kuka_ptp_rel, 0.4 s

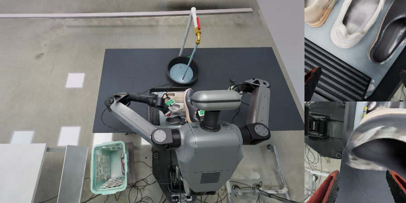R joints 31 144 -21 -11 -81 28, 165 -115 186, -15 23 -96, 99 11 -13, 51. L joints -30 127 -22 24 79 -46, 238 167 180, 11 -28 -95, -87 -50 5, 91. Camera -67 288 1166, 36 -2 -93, -6 -100 0

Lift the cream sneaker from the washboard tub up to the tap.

R: PTP_REL {A1 0.35, A2 -1.79, A3 -0.16, A4 -1.34, A5 3.02, A6 -16.90}
R: GRIP(50.0)
L: PTP_REL {A1 1.74, A2 -0.09, A3 -2.26, A4 1.93, A5 -3.37, A6 10.07}
